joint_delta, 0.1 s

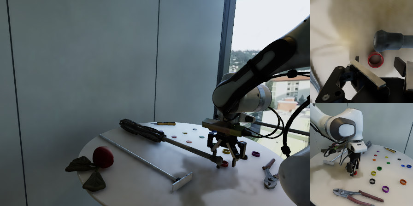R joints -22 -30 -7 -162 -6 132 62, 302 -163 15, 0 0 -100, 100 5 0, 75. Camera 18 470 347, 74 -66 -16, -66 -75 4

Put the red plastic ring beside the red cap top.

R500500500500500500500461
